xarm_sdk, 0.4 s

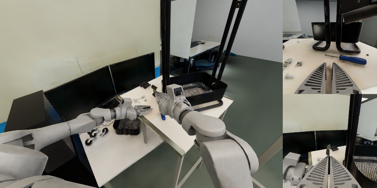R 540 80 188, 85 47 -26, 48 -88 1, 2. L 609 145 16, 59 -75 -30, -79 -62 0, 19. Base. Head 13 36. Camera 46 35 547, 79 22 -58, 20 -98 -9
right.set_servo_cartesian([539.8, 79.9, 188.1, 178.9, -75.2, 30.0])
right.set_gripper_position(12)
left.set_servo_cartesian([609.1, 145.4, 15.9, 179.4, -72.7, -51.5])
left.set_gripper_position(137)
base.move(0.0, 0.0, 0.0)
head.move(12.8, 36.3)

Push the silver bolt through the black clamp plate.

right.set_servo_cartesian([540.0, 79.9, 188.4, 178.5, -75.3, 30.3])
right.set_gripper_position(0)
left.set_servo_cartesian([609.1, 150.0, 15.6, 179.2, -72.9, -60.2])
left.set_gripper_position(150)
base.move(-0.1, 0.1, 0.0)
